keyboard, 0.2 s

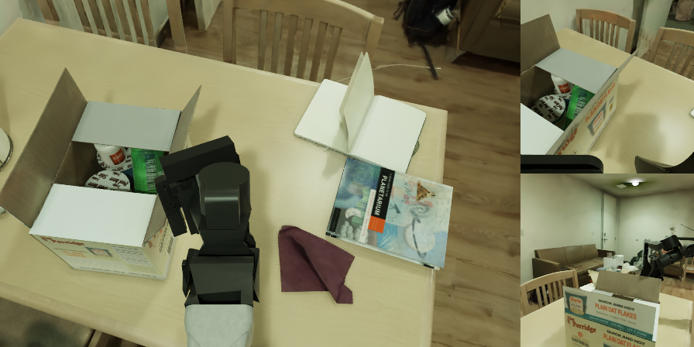R -96 576 306, -37 45 81, 92 3 40, 71. Camera 814, 0 85 52, 100 0 0

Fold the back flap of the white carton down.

> a20 r10 w4
